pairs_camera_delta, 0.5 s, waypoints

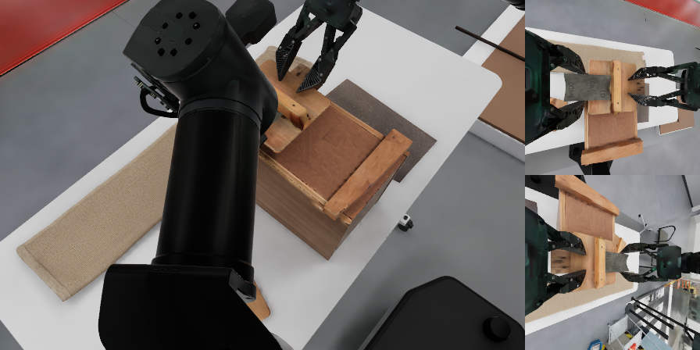R 51 -164 726, -48 79 38, -74 -60 30, 38. L -38 -75 679, 22 22 95, 73 60 -31, 64. Camera 780, 0 -52 -85

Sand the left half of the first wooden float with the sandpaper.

R: position x=+1 y=+2 z=+3 rotation rx=-0.1 ry=+0.4 rz=-0.1 grip=-1 | L: position x=-31 y=-27 z=+10 rotation rx=-1.2 ry=-0.7 rz=+0.4 grip=-11
